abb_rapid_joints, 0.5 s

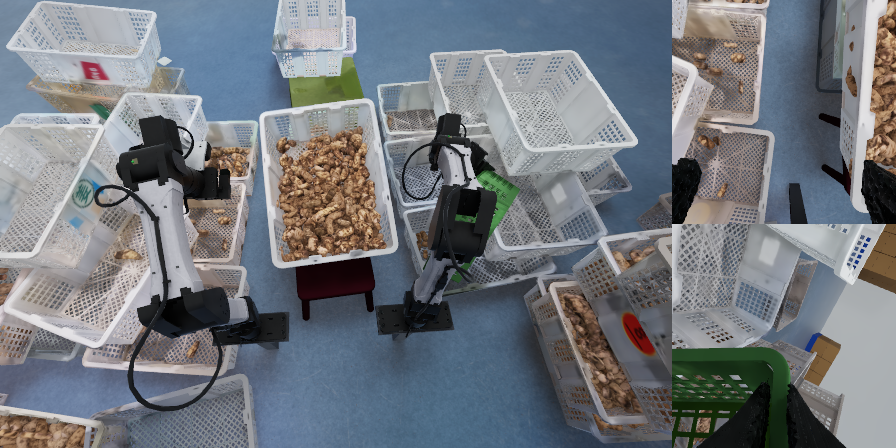R joints -14 102 80 -40 59 -52, 350 -466 511, 2 -89 -45, 34 -42 84, 12. L joints 12 77 98 -85 6 11, 271 274 607, 44 0 -90, -1 -100 -1, 94. Camera -170 -18 1214, 47 -1 -88, -6 -100 -2
T_ROB_R: MoveAbsJ [-13.9,101.7,79.9,-40.1,59.2,-51.6], vmax, fine, tool0;
T_ROB_R: g_MoveTo 11.9;
T_ROB_L: MoveAbsJ [12.2,77.2,98.1,-85.1,5.5,11.1], vmax, fine, tool0;
T_ROB_L: g_MoveTo 94.0;

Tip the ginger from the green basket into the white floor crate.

T_ROB_R: MoveAbsJ [-38.3,79.6,76.6,-44.8,34.6,-43.6], vmax, fine, tool0;
T_ROB_R: g_MoveTo 0.0;
